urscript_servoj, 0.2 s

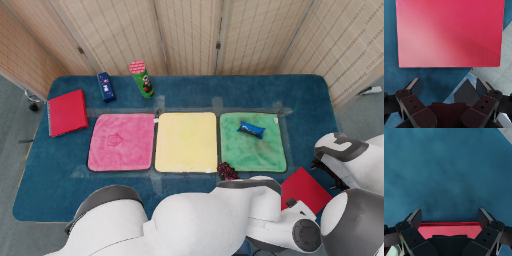R joints -12 26 -22 -129 20 144 -44, 412 -543 18, -8 9 -99, -77 -64 1, 85. L joints -38 39 -30 -113 40 149 -90, 238 -331 19, 8 -10 -99, -77 -64 0, 85. Camera 231 -57 881, 40 6 -91, 5 -100 -4
servoj([-0.2074, 0.4495, -0.3912, -2.2515, 0.3447, 2.5213, -0.7762]) # right
rq_move(0) # right
servoj([-0.6647, 0.6788, -0.5154, -1.9745, 0.7030, 2.6025, -1.5777]) # left
rq_move(0) # left

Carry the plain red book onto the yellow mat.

servoj([-0.2175, 0.4695, -0.3756, -2.2576, 0.3646, 2.5516, -0.7920]) # right
servoj([-0.6810, 0.7100, -0.4964, -1.9505, 0.7154, 2.6150, -1.5835]) # left
